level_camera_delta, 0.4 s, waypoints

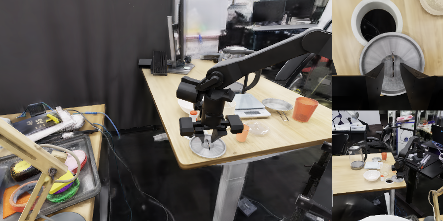R 130 383 486, 2 97 23, 100 -3 3, 26. Camera 410, -1 48 87, 100 2 0

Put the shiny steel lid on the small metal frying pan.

R500508500500500500474
